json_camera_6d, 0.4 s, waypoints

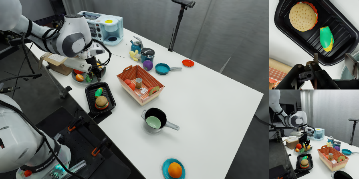R -229 -63 783, 2 66 75, -91 -30 29, 53. Camera 698, 0 -66 -75
{"arm": {"position": [-0.229, -0.063, 0.783], "rotation": [-0.416, 0.691, -0.591, -0.909, -0.302, 0.286], "gripper": 0.053}}

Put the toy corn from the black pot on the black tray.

{"arm": {"position": [-0.230, -0.062, 0.786], "rotation": [-0.413, 0.687, -0.598, -0.911, -0.307, 0.277], "gripper": 0.052}}
